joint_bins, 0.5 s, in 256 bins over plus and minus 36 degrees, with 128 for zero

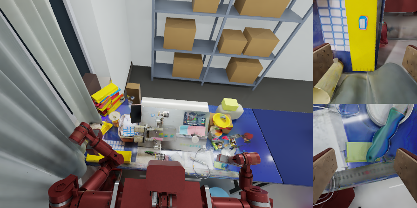R joints 117 -59 -83 -120 28 130 18, 324 -467 111, 29 -14 -95, -24 -97 6, 59. L joints 31 106 55 113 71 -140 -16, 335 409 201, -1 0 -100, -100 2 1, 74. Camera -66 37 1179, 64 0 -77, 4 -100 3

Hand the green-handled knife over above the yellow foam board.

112 120 137 133 102 120 188 183 128 128 128 128 128 128 128 255
